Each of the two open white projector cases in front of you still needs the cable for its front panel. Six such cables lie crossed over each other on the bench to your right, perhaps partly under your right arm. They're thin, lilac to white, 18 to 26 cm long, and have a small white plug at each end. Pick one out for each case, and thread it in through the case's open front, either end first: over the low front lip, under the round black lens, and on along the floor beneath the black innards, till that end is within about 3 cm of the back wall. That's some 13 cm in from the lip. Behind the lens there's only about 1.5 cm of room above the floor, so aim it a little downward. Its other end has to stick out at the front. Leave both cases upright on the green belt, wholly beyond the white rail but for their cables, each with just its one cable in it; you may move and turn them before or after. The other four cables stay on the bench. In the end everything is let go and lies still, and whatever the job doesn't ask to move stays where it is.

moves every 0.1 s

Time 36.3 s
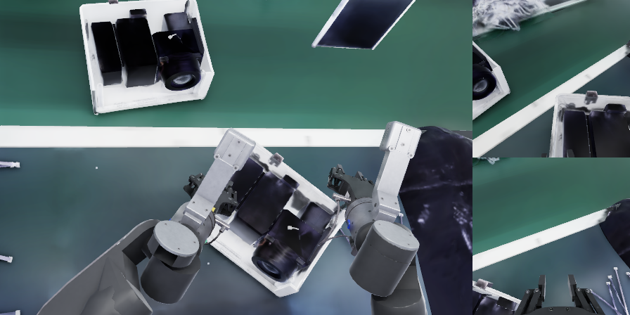C564 R589682325520569570596500472029e603674215 L534696321539566564587497451027e454661222

L491506505501516503500
L490509504500509503500
L489510505500501503500
L494507503500499502473
L494505503500499502473
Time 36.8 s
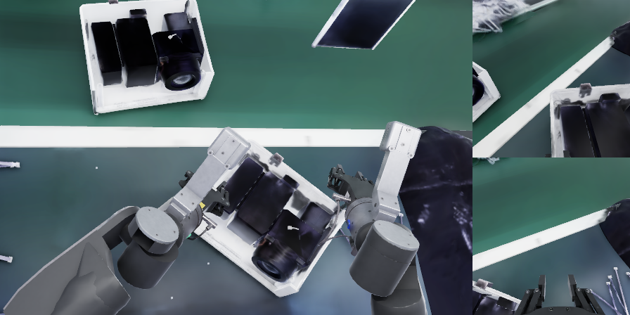C564 R589682325520569570596500472029e603674215 L533698322545567560581499441011e447656225

L495503503501499501484
L497503501
L497503501
L497502501500499501495
L497502500
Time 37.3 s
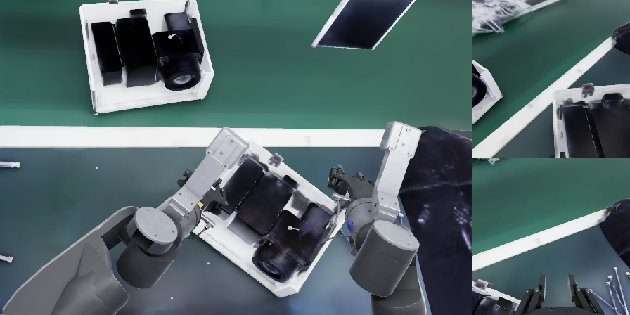C564 R589682325520569570596500472029e603674215 L532698322544566560581499441006e447656225

L497502500
L497502501
L498502501
L498502500
L498502500
L498502500
L498502501
L498502500
L498502500
L498502500
L498501501500498501495
L499500501500497501495
L501500502499493501495
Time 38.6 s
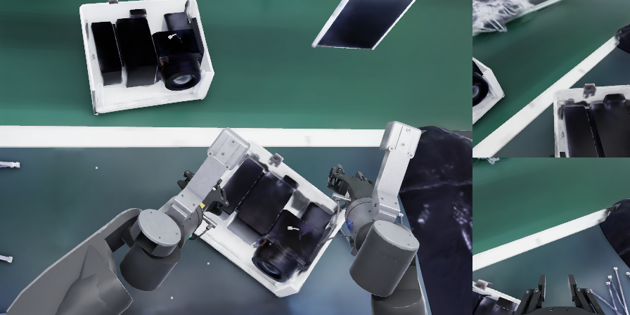C564 R589682325520569570596500472029e603674215 L532698322542567562583500444007e448657225

L503500502499490500495
L500500500500500500494
L500500500500500500494
L494500500
L494500501
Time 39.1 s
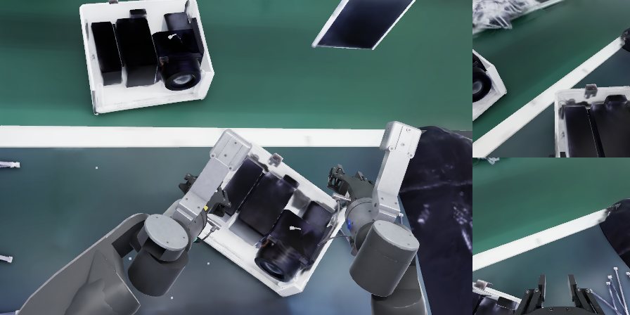C564 R589682325520569570596500472029e603674215 L532698321540567563585499447007e450659224

L495500501e497498499
L496500502
L496500502
R498498502 L494499503500497501495
R496497503500499500500 L493498504500495501495
R494496505500498500500 L492498506501493501495
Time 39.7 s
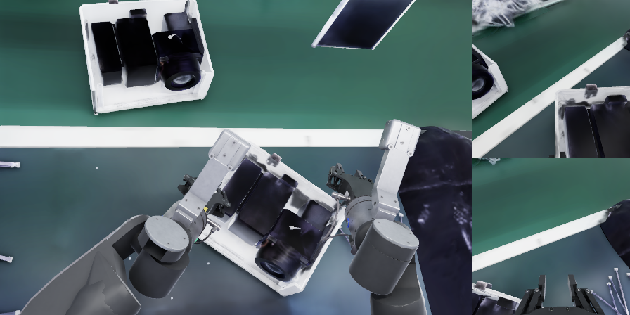C564 R588682326520569570596500473029e602674216 L532698321538568563586499450007e451659223

R494496506 L491498507501491501494
R494496506500498500500 L490498508501490501494
R494497506 L488497510501489501494
R495498505500498500500 L486497511502488501494
R495499505500498500500 L486498510502488501493
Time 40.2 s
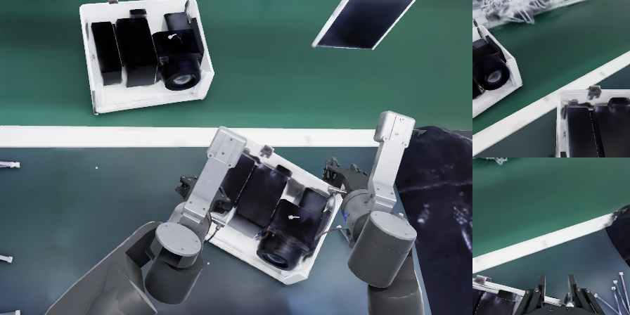C564 R586681328517569570597500476029e600675218 L529698323528568568593499463008e457664220

R495500506501498500500 L488498509501489501493
R494500506501498500500 L487498509501489501493
R500500500500500500500 L500500500500500500493
R500500500 L500500500500500500493
hold
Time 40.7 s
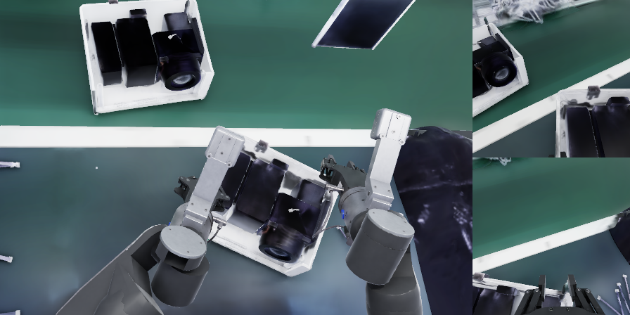C564 R584681329516569570597500477029e600675219 L529698323524568569595499469008e460665219

hold
hold
hold
R500504493500501500500 L500500500500501500493
R500508486500503500500 L500500500500502500493
R500517473500506499500 L500500500500503500493
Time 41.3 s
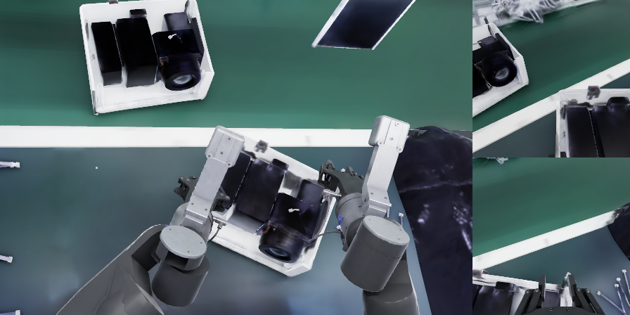C564 R584683326519569570596501473029e601674216 L529698323525568569595499467008e460665219

R499522465500508499500 L500500500500503500493
R497526467499505500500 L500499500500503500494
R497524473499503500500e501490468 L500500500500504500494
R499521483e497492475
R496522487
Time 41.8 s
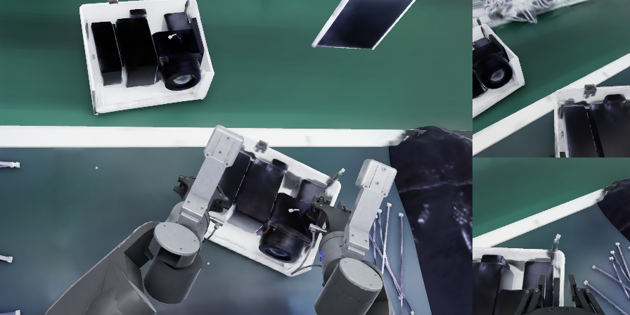C564 R584693314525568569594501466029e604671202 L529698323528568568593498463006e457664220

R498515493
R499510495
R500505497499500500470
R501503498499500500470e495498496 Le495497504
R500502499500500500482 Le495497505
